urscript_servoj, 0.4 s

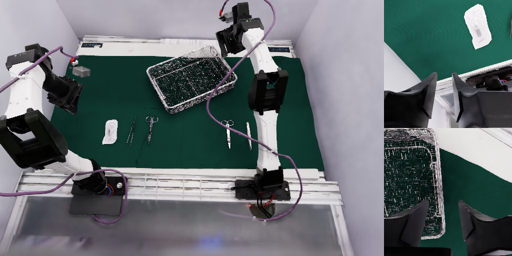R joints 10 142 143 -56 -7 -13, 571 -189 126, 53 22 -82, 42 -91 4, 53. L joints 22 86 79 -75 8 45, 240 406 163, 17 -8 -98, -40 -92 1, 28. Camera -185 -47 869, 45 1 -89, 3 -100 0
servoj([0.1810, 2.4752, 2.4895, -0.9820, -0.1218, -0.2256]) # right
rq_move(99) # right
servoj([0.3913, 1.4962, 1.3716, -1.3143, 0.1387, 0.7868]) # left
rq_move(173) # left

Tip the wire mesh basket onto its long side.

servoj([0.1930, 2.5248, 2.5278, -0.9634, -0.1419, -0.2581]) # right
